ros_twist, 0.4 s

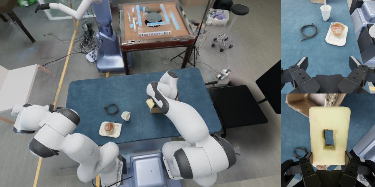R 369 -112 273, -6 35 -93, -91 -40 -10, 62. L 340 527 221, 1 -71 -71, -100 -3 1, 85. Camera -101 -3 1233, 50 -3 -86, -11 -99 -3

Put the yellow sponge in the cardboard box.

right_twist: {linear: {x: 0.069, y: -0.074, z: -0.006}, angular: {x: 0.16, y: 0.17, z: -0.65}}
right_gripper: {position: 0.062}
left_twist: {linear: {x: 0.000, y: 0.000, z: 0.000}, angular: {x: 0.00, y: 0.00, z: 0.00}}
left_gripper: {position: 0.085}
